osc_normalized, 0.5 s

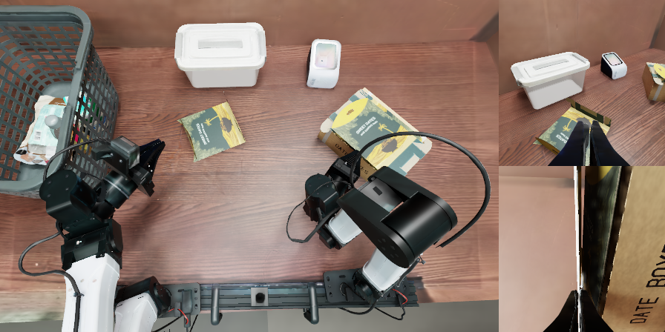R 305 -262 105, 73 -68 -7, -6 4 -100, 1. L 306 193 246, 78 -61 -15, -61 -79 2, 0. Camera 60 29 792, 33 -3 -94, -8 -100 0

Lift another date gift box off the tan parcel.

[-0.067, 0.058, 0.009, 0.016, 0.029, 0.188, 1.00, 0.000, 0.000, 0.000, 0.000, 0.000, 0.000, 1.00]
